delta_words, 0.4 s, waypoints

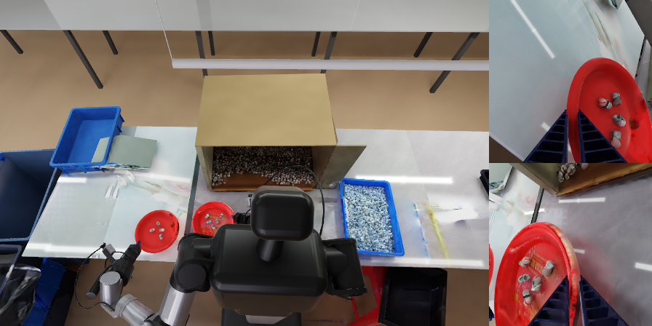R -77 1265 492, -63 60 50, 76 61 22, 13. L -513 1259 362, -4 57 82, 62 -62 47, 13. Camera 1327, -2 85 53, 100 2 0

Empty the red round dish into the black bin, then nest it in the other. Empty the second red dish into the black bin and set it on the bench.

R left 3 up 14 away 2 tipleft 1 close 13 L up 8 tipaway 0 close 13
